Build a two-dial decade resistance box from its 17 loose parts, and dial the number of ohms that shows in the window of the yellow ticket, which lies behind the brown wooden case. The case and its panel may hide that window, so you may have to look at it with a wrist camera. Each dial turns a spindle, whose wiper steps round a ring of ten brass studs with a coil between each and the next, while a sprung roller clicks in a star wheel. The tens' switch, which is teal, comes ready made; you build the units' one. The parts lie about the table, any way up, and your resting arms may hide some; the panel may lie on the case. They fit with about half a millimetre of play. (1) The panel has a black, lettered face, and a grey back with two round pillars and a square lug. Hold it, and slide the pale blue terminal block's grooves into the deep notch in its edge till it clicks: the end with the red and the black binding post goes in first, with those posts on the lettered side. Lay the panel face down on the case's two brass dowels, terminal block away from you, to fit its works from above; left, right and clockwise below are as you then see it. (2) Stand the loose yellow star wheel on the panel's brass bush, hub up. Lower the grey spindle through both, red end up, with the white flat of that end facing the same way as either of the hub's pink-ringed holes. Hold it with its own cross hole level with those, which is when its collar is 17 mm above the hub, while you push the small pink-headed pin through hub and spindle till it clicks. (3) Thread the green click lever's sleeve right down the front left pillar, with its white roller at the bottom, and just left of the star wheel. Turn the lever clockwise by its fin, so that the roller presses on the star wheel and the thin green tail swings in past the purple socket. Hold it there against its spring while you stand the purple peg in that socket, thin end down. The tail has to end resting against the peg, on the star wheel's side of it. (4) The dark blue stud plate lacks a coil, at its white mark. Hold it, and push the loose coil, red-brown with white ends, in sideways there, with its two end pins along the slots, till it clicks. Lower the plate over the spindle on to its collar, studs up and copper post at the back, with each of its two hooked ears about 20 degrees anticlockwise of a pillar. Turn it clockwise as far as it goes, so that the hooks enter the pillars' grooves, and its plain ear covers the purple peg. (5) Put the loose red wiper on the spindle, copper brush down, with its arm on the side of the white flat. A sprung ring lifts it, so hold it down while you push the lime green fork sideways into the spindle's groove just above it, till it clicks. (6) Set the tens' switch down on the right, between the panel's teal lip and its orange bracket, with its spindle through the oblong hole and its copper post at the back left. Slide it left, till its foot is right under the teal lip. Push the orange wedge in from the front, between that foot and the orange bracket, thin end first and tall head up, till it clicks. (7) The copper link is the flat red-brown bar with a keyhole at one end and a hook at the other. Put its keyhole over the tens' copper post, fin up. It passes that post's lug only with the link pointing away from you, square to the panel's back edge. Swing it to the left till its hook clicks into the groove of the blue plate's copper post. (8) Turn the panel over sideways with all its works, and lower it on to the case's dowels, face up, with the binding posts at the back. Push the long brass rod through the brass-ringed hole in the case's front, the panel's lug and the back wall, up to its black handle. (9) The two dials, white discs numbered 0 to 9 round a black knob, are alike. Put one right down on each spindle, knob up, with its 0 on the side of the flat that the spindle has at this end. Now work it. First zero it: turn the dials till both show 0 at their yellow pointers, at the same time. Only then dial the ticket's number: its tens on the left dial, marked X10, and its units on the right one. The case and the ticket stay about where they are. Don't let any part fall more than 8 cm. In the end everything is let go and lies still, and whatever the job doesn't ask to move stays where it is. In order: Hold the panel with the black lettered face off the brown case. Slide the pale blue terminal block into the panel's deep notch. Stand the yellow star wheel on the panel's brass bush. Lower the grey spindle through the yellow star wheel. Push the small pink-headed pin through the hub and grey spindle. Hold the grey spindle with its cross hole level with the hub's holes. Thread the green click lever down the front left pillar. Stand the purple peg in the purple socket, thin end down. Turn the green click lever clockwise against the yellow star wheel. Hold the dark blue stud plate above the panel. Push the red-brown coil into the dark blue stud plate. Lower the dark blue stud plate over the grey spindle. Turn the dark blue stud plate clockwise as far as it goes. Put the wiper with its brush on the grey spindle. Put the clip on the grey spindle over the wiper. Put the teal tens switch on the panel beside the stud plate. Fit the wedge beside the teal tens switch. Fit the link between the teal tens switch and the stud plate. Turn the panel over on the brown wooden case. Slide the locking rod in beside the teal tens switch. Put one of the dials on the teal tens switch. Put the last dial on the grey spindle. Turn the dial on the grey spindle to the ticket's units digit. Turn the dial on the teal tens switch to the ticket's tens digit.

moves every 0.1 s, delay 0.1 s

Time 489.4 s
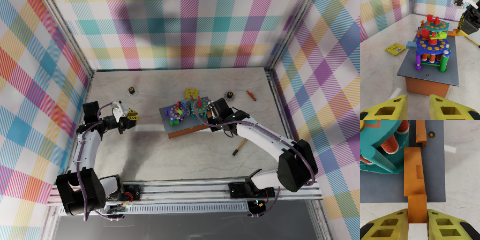C560 R541713371486586549596498529016 L454688364583531546549499413020

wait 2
R500500502
R499500505
R498500508
R497500510
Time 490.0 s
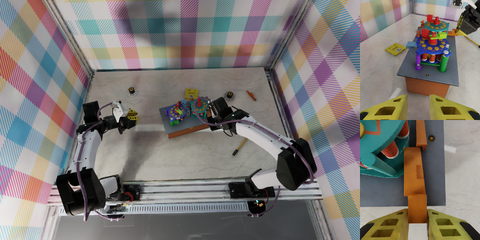C560 R541713372487586548596498529016 L454688364583531546549499413020

R497500512
R496500512
R497500508
R496500507
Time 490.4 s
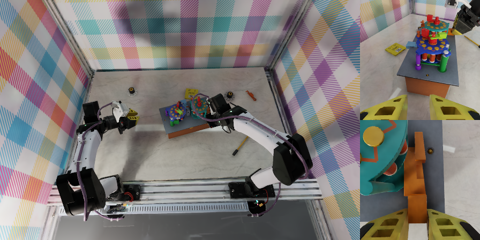C560 R540713375488587548596498529016 L454688364583531546549499413020

R496500507
R496500508
R497500508
R497500508
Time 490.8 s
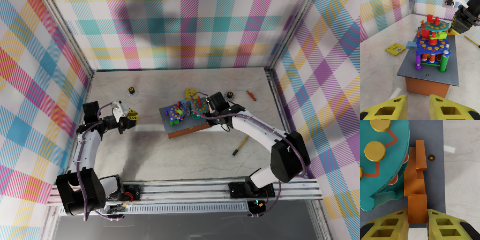C560 R539713377488587548596497529016 L454688364583531546549499413020

R497500508
R497500508
R498501506
R498500504
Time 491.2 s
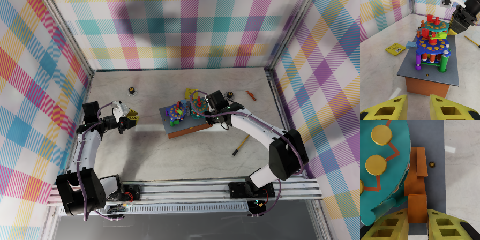C560 R538713379487587548596498529016 L454688364583531546549499413020

R498500503
R499501503
R499501503
R499501503
R499500503
R499500502
R499501502
R499501502
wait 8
R498500503502500500490
R496499504503499500490
R496498505504499501490
R496498506505499501490
R496498506505499501490
R496498506504500501490
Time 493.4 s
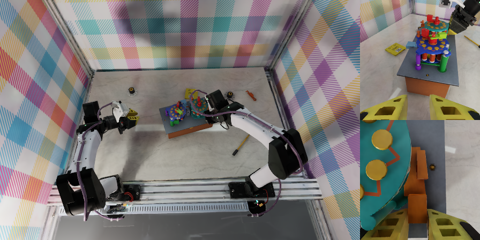C560 R538713380487587548595498530016 L454688364583531546549499413020

R496498505504500501490
R496498505504500501490
R496498505504500501490
R496498505504500501490
R496498505504500501490
R496498505504500501490
R496498505504500501490
R496498505504500501490
R496498505504500501490
R496498506504500501490
R496498506504500501490
R498499502502500501490
R500501499500500500490
R500501499500500500514
R500501499500500500508
R500501499500500500506
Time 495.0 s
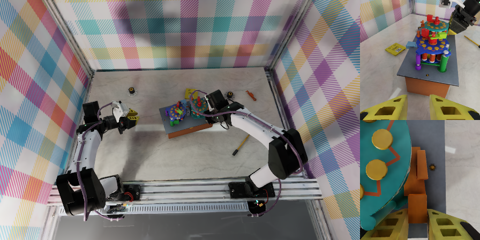C560 R538713380488587547595497530021 L454688364583531546549499413020

R498498500
R499497499
R499497499
R499497500
R499497496504500503500
R499497493506500506500
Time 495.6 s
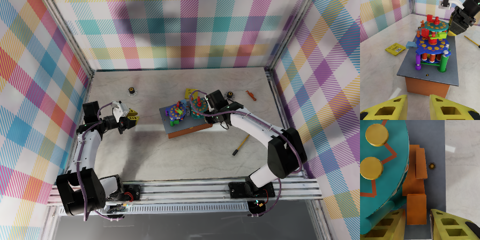C560 R539714380488587547595497530023 L454688364583531546549499413020

R500496493506500506500
R501496491506500505500
R501496488507500504500
R502496486508500504500
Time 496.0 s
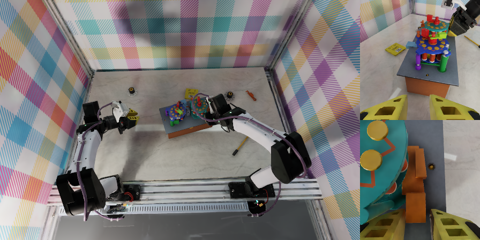C560 R539714379483582554595499530023 L454688364583531546549499413020

R502497487507501503500
R503497490506501502500
R504497493504502501500
R504497494
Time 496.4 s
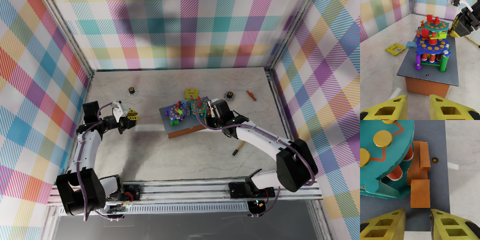C560 R538714377479577561595501531023 L454688364583531546549499413020

R504497495
R504497495
R504498494
R504498494
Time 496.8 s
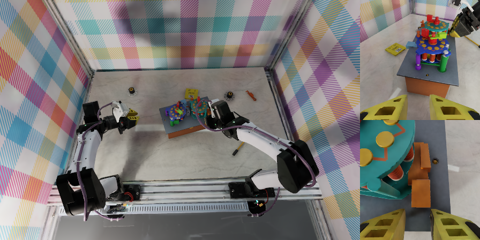C560 R538713377479576562595502531023 L454688364583531546549499413020

R505499494
R505501495
R505503495498501498500
R504505495497500498500
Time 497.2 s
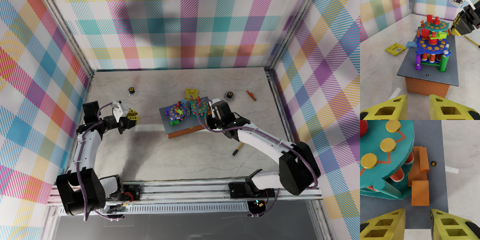C560 R539712376479574563595502530023 L454688364583531546549499413020

R502505496497500498500
R501503497
R500502499
hold
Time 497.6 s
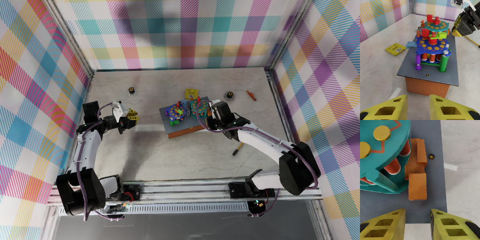C560 R540713375481576562596501529023 L454688364583531546549499413020

hold
hold
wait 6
R499499501500500500477
R499499502501500500477
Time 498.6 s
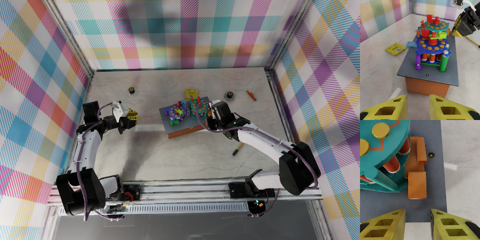C560 R540713375481577561596500529016 L454688364583531546549499413020

R499499504500500500493
R500500506
R499499508
R499497509
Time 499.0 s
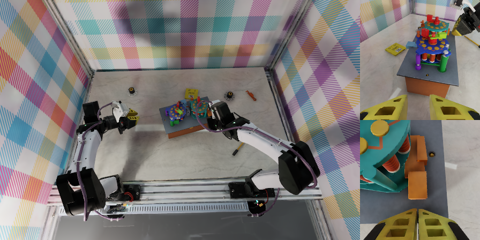C560 R539714375481577561596500530000 L454688364583531546549499413020

R498497509502500501500
R498496508
R498496508
R498495509503500501500
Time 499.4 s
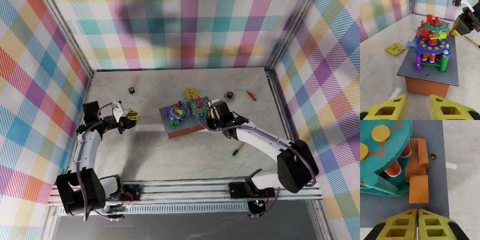C560 R539714376481577561596500530000 L454688364583531546549499413020

R498495509503500501500
R498495508503500501500
R498495508503500501500
R499495508503500501500
R499495508503500501500
R499496507503500501500
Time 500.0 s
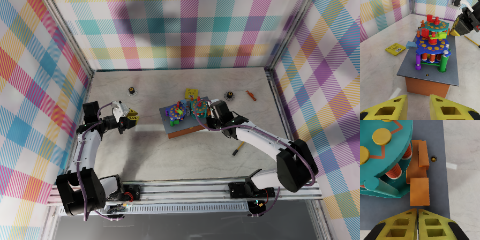C560 R539714377481577561596500529000 L454688364583531546549499413020

R499496506503500501500
R500496504
R500496503
R500498501
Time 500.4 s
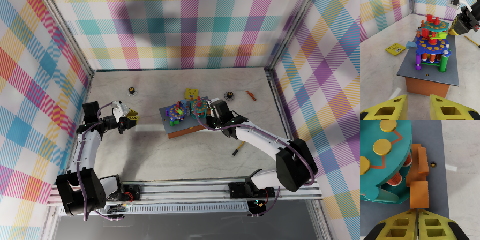C560 R538713378481576562596500529000 L454688364583531546549499413020

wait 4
R500499501
R500499503
R500498504
R499498504
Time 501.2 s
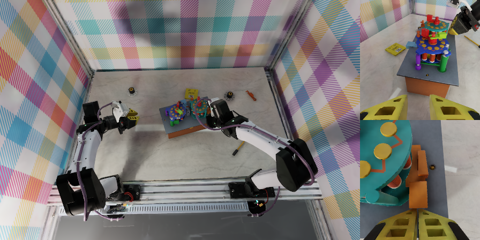C560 R538713379480575563596500529000 L454688364583531546549499413020

R499499503
R499501502
R499501502
R499502501
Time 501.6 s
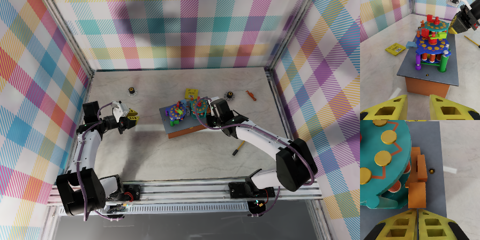C560 R538712379480575563596500529000 L454688364583531546549499413020

R499502501
hold
hold
hold
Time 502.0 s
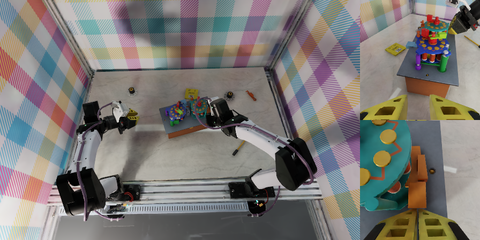C560 R538712379481575563596500529000 L454688364583531546549499413020

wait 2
R500498498500495500500
R501496496499490500500
R500492497500485501500
R499487497502483501500
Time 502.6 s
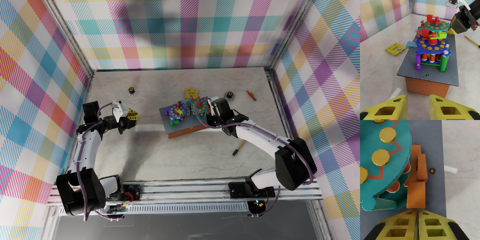C560 R539713380478576561594500534000 L454688364583531546549499413020

R495483498505481503500
R492480500507480504500
R491482503507480505500
R489484505507480505500
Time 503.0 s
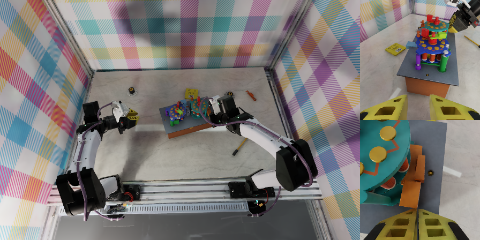C560 R540712380471576558589499546000 L454688364583531546549499413020

R487484505507483505500
R486486506507487505500
R485487506506490505500
R486489506506493505500
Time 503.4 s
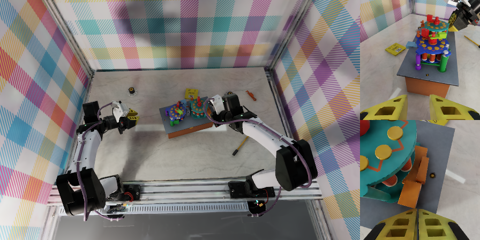C560 R541712381464575555583499555000 L454688364583531546549499413020

R486491506506494505500
R486491506505495506500
R486491506505495506500
R486490506505495506500
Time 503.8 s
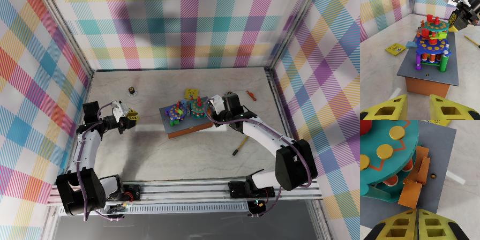C560 R541712381464575555582499557000 L454688364583531546549499413020

R486490506506495506500
R486490506506495506500
R486489506506495506500
R487489506506496506500
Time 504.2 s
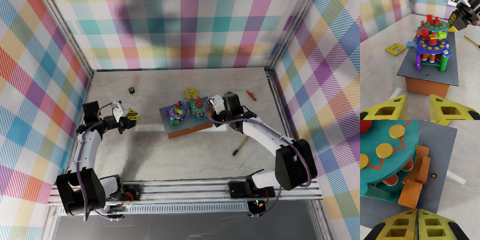C560 R541712381463576554582499557000 L454688364583531546549499413020

R488490507506497505500
R489490506506497505500
R490491505505497504500
R492492503504498503500
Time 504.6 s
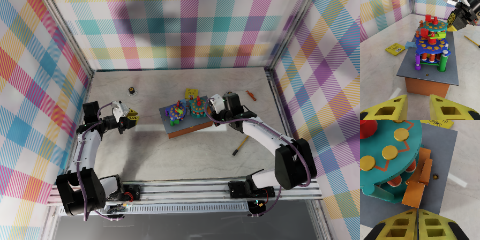C560 R540711382461573556581500558000 L454688364583531546549499413020

R493493502503498503500
R494494500502498503500
R494496499501498502500
R500501497
